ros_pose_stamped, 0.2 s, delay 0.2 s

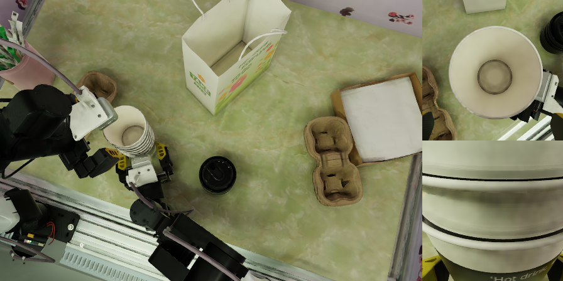R 231 106 56, 82 56 -12, 56 -83 1, 72. L 211 143 239, 42 -32 -85, -61 -79 0, 92. Camera 116 -116 888, 22 8 -97, 31 -95 -1
right_pose: {position: {x: 0.2309, y: 0.1065, z: 0.0559}, orientation: {x: -0.714, y: -0.225, z: -0.635, w: 0.191}}
right_gripper: {position: 0.0722}
left_pose: {position: {x: 0.2114, y: 0.1433, z: 0.2388}, orientation: {x: 0.910, y: -0.309, z: 0.260, w: 0.087}}
left_gripper: {position: 0.0921}

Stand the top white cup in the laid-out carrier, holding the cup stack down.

right_pose: {position: {x: 0.2310, y: 0.1066, z: 0.0560}, orientation: {x: -0.714, y: -0.225, z: -0.635, w: 0.190}}
right_gripper: {position: 0.0709}
left_pose: {position: {x: 0.2300, y: 0.1259, z: 0.2204}, orientation: {x: 0.910, y: -0.309, z: 0.262, w: 0.088}}
left_gripper: {position: 0.0926}
